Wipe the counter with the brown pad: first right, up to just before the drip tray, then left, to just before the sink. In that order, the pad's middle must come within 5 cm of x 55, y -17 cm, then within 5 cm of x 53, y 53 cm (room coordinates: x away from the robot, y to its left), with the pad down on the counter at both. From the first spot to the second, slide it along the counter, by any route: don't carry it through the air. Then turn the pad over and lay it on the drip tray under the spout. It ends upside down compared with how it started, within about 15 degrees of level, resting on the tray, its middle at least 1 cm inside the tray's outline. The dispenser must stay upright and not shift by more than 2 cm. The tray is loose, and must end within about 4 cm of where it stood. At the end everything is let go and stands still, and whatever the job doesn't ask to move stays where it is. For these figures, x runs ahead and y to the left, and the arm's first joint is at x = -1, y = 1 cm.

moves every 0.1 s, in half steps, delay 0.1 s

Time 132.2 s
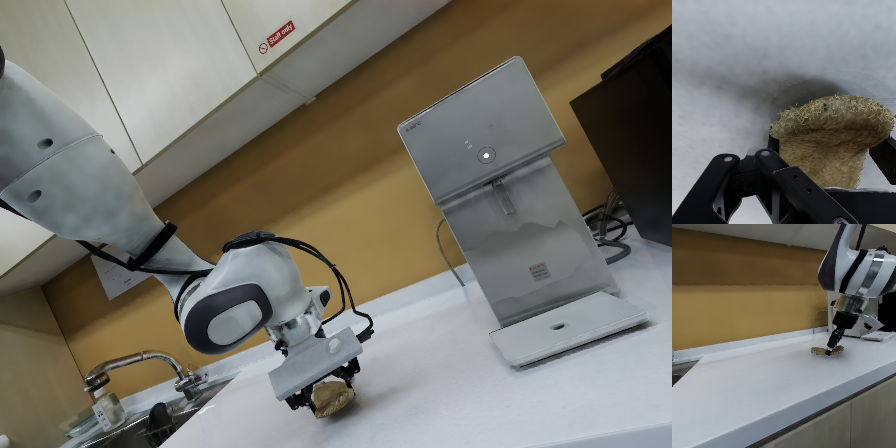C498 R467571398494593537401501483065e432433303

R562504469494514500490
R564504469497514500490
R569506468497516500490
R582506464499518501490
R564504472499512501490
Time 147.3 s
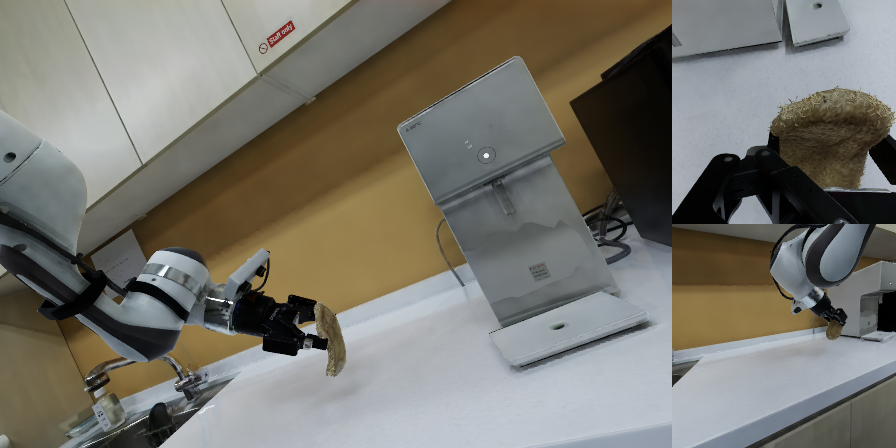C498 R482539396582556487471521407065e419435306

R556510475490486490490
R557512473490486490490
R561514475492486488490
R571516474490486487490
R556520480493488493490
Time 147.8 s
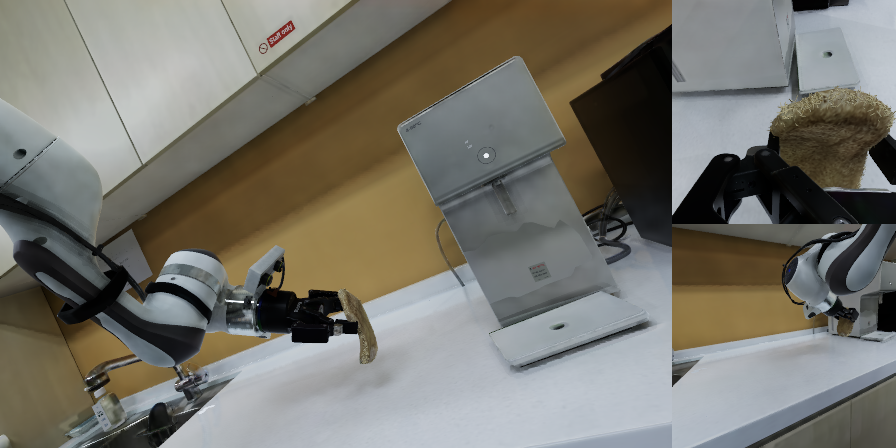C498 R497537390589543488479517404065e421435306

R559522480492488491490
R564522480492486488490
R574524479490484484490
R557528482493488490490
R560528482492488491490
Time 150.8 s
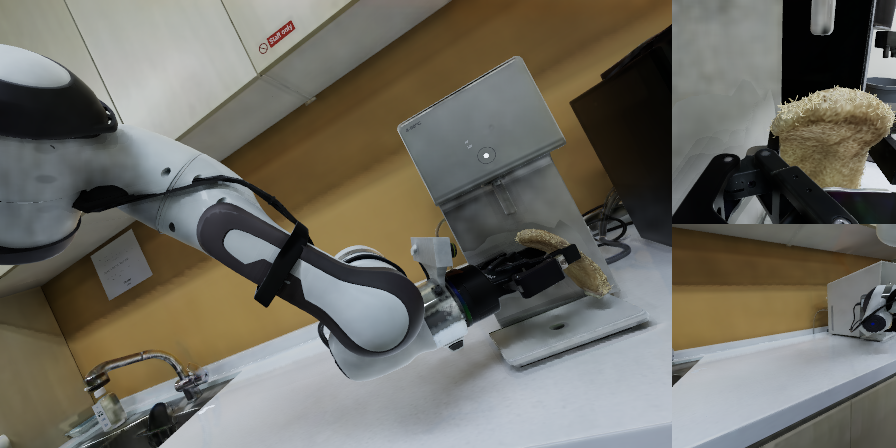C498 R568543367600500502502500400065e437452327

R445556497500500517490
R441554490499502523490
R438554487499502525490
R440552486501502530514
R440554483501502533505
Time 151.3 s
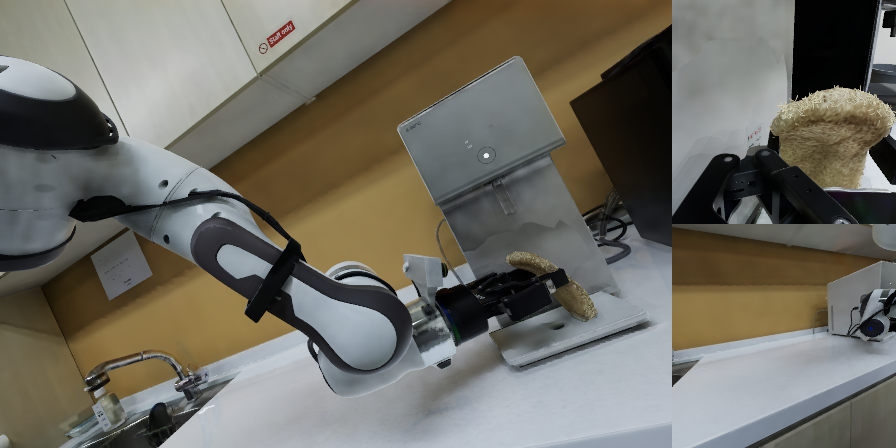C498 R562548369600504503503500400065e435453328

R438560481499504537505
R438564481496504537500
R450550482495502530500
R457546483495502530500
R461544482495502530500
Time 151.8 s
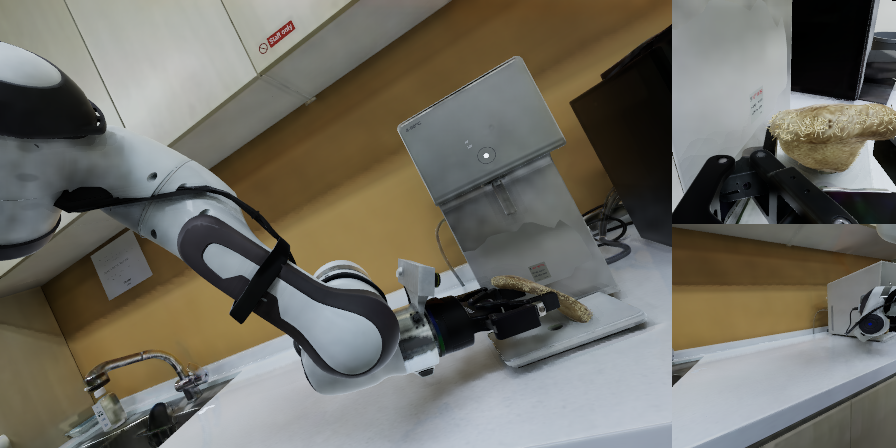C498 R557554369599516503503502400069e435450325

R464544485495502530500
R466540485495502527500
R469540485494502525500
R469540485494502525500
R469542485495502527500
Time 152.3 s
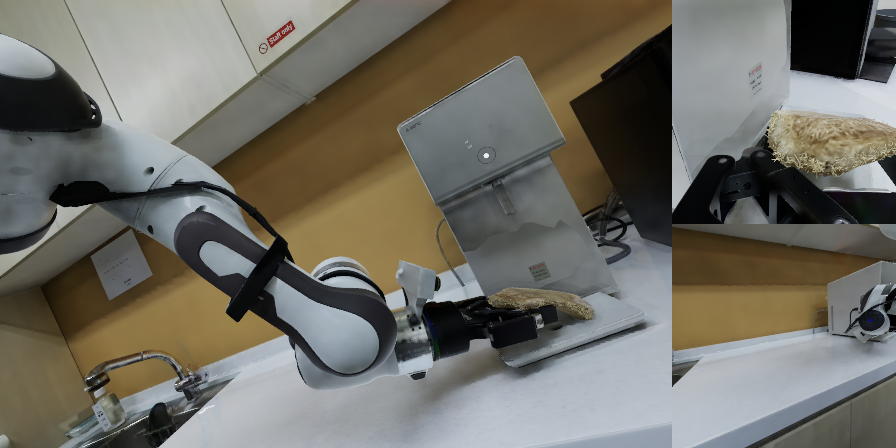C498 R554557368597523503502502400069e435449324

R471538487495502524500
R473530487495502521500
R475524488495500518500
R476522489495500518500
R476522489495500515500
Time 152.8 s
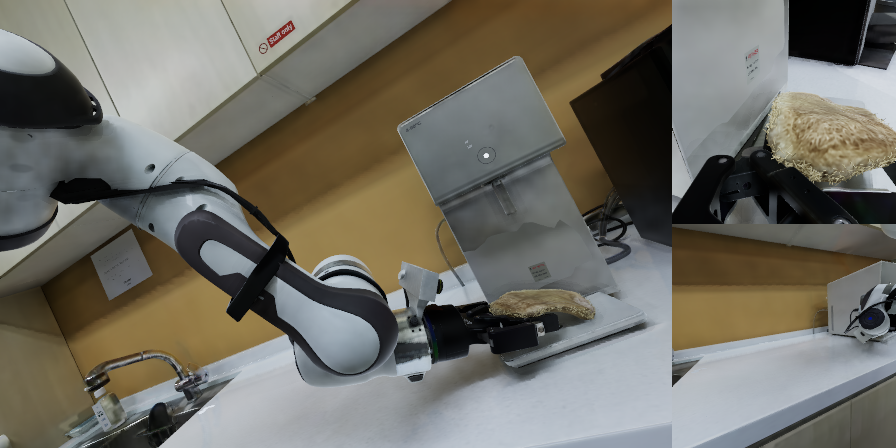C498 R553559368596527502502502400069e436448323

R478522488495500515500
R480516488495500513500
R486510491497500508500
R492504494
R497502497
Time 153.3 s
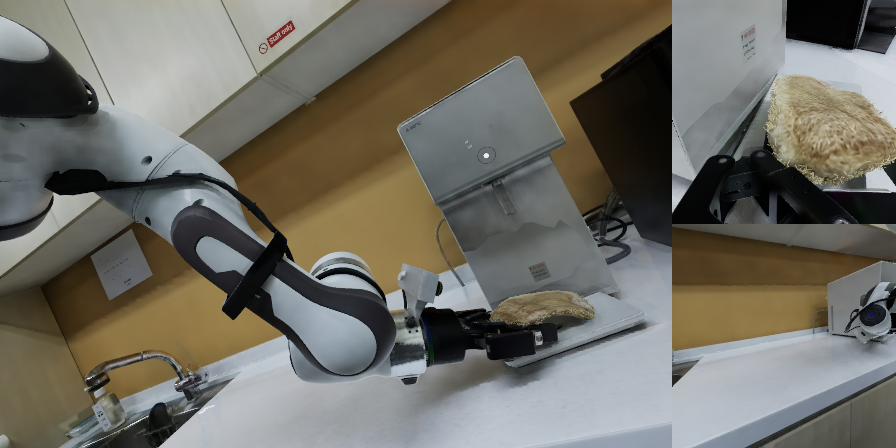C498 R551562367594534502502500400069e437447322

hold
hold
hold
hold
R501502501500500500514
R501502501500500500514
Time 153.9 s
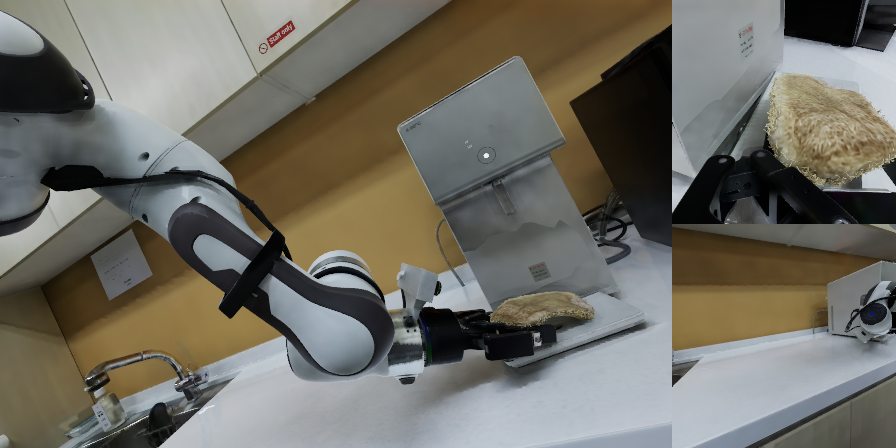C498 R550562367594534502502500400071e437446321

R501502501500500500512
hold
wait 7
R493486501
R482472501
R459444500
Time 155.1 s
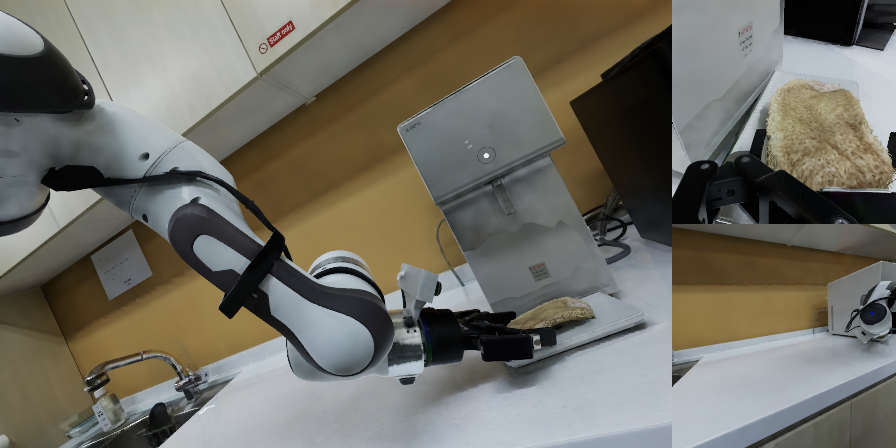C498 R550562367594535502502500400083e437444319

R438416501
R422394494
R413384484
R421398475
R431416471
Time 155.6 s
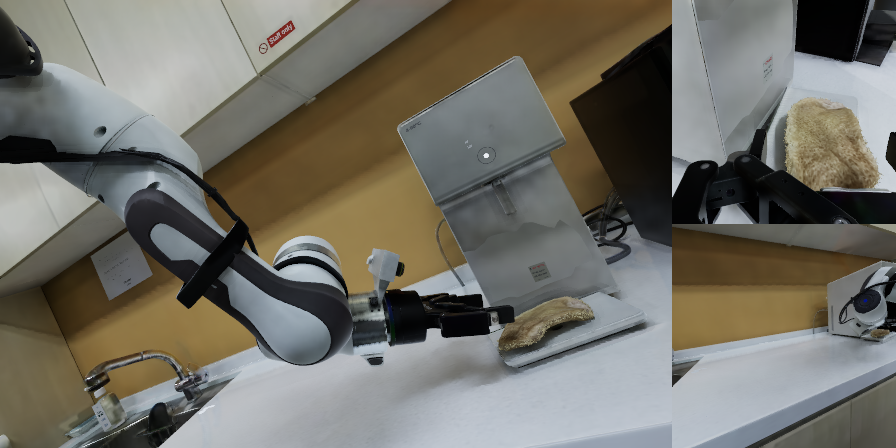C498 R540548370594534503503500400083e434437310

R453446471
R470466471
R482480475
R488486478
R489488483
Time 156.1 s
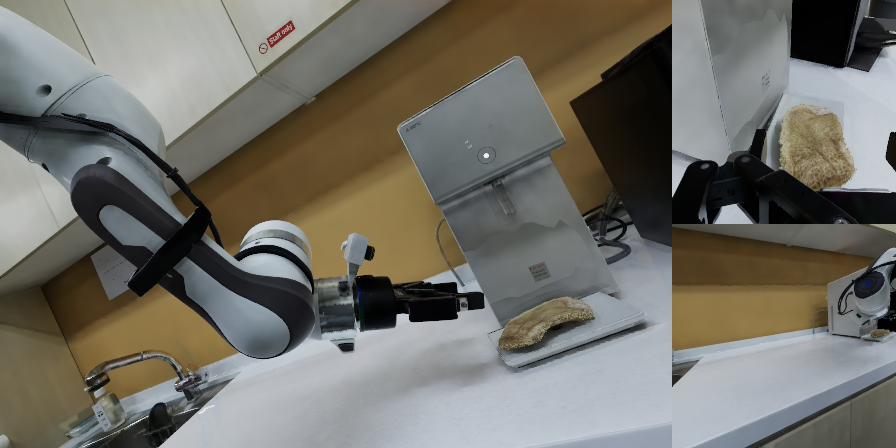C498 R535543368593536503503500400083e435431299

R490486484
R492488488
R493490493
R497494494
R500496497
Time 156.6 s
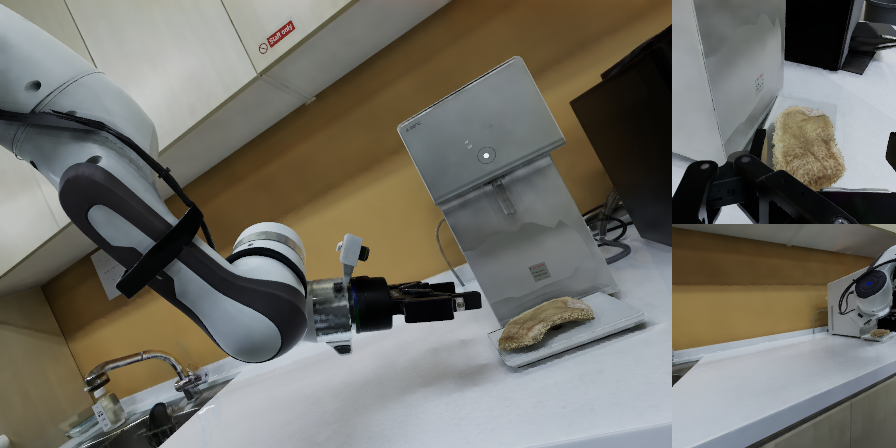C498 R534541366594534502502500400083e434431298

hold
hold
R501502504
R501502504
R501502504
R503502503
R503502503
R503502503
R503502503
R503502503
R503502503
R503502503
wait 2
R501500504
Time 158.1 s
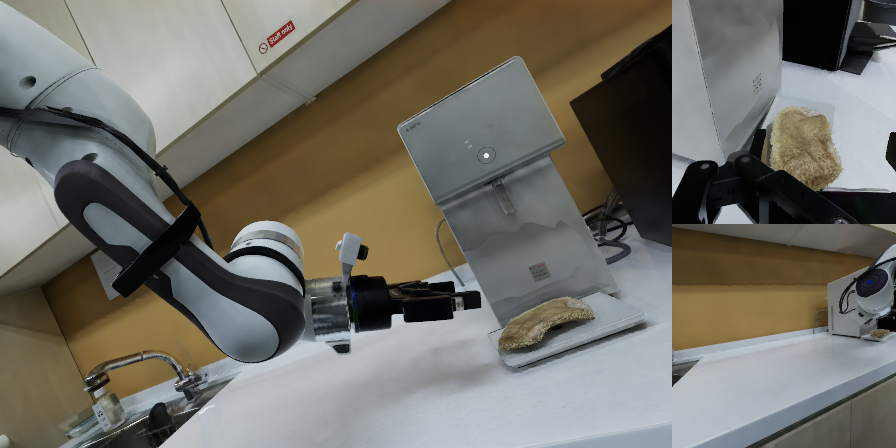C498 R534541366594534502502500400083e435430297

hold
hold
hold
hold
hold
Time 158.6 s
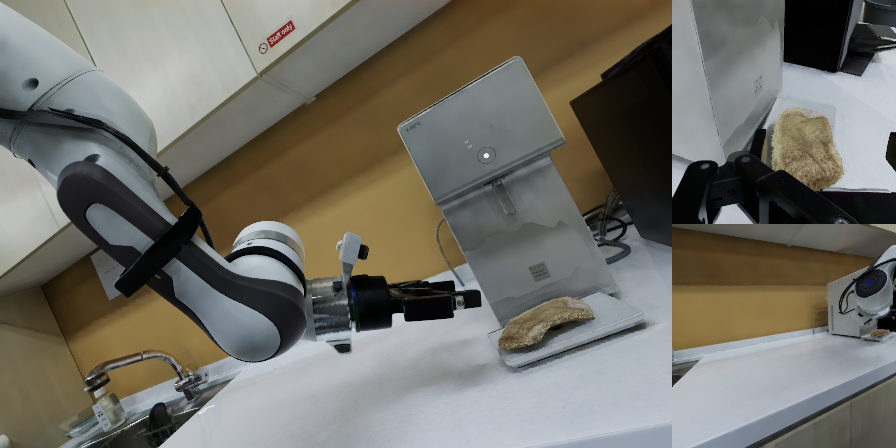C498 R534541366594534502502500400083e434431297

done
